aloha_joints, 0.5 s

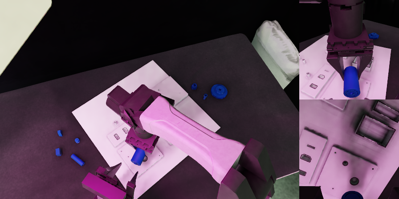R joints 31 121 108 -78 6 75, 325 -26 89, 4 -9 -99, -70 -71 4, 29. L joints -34 68 20 33 11 3, 275 29 108, 69 -68 -25, -71 -71 0, 50. Camera 144 8 757, 45 -15 -88, -31 -95 0
[-0.591, 1.182, 0.352, 0.570, 0.184, 0.055, 0.68, 0.537, 2.116, 1.882, -1.353, 0.100, 1.311, 0.40]

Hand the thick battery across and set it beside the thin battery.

[-0.591, 1.182, 0.352, 0.570, 0.184, 0.055, 0.67, 0.536, 2.090, 1.880, -1.336, 0.108, 1.323, 0.00]
